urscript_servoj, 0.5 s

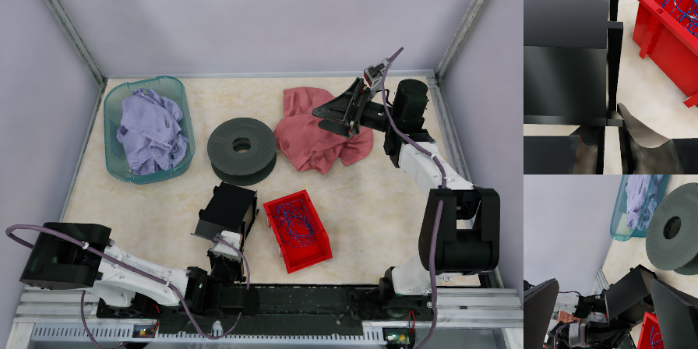R joints 1 88 57 18 -63 54, 373 -139 266, 45 89 -9, 33 -26 -91, 87. L joints -95 82 26 -7 -71 -64, 127 60 65, 92 -25 -30, -25 -97 4, 10. Camera -166 -35 942, 49 4 -87, 1 -100 -4
servoj([0.0092, 1.5301, 0.9892, 0.3224, -1.0912, 0.9487]) # right
rq_move(3) # right
servoj([-1.6635, 1.4325, 0.4479, -0.1187, -1.2347, -1.1091]) # left
rq_move(227) # left

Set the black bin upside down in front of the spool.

rq_move(0) # right
servoj([-1.8840, 1.6448, 0.5749, -0.6354, -1.1737, -1.7513]) # left
rq_move(143) # left
